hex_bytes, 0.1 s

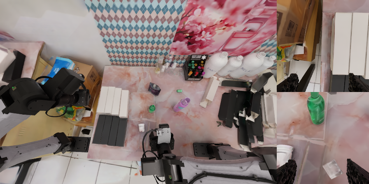R 92 609 30, -5 68 73, 100 -1 7, 62. L -267 490 175, -2 93 36, 100 3 -2, 59. Camera 712, -2 93 37, 100 2 0

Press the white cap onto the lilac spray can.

78B76F8068018247EB5768517587D97F881B80A5B6
